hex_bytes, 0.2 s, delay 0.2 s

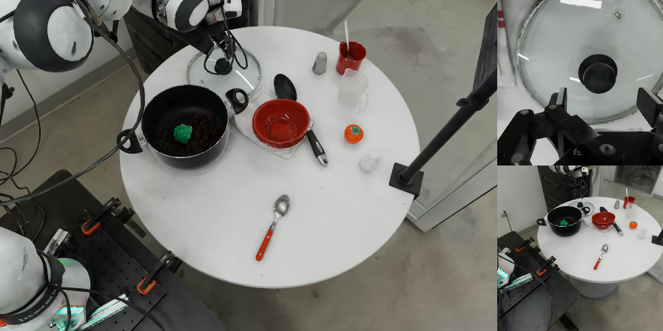R -93 832 802, 9 99 12, -77 -1 63, 73. Camera 956, 0 89 45, 100 0 0

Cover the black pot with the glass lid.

8008008008008008002CC
